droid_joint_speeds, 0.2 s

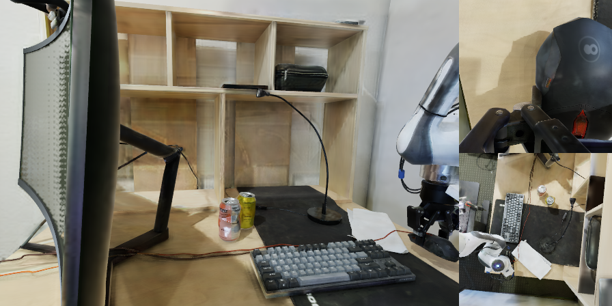R joints -24 24 -2 -130 3 154 -25, 476 -240 54, -1 0 -100, 10 100 0, 61. Camera 18 385 363, 98 -16 -14, -16 -99 2

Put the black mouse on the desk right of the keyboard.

[-0.14, 0.01, 0.02, -0.23, -0.02, 0.26, -0.32, 0.49]
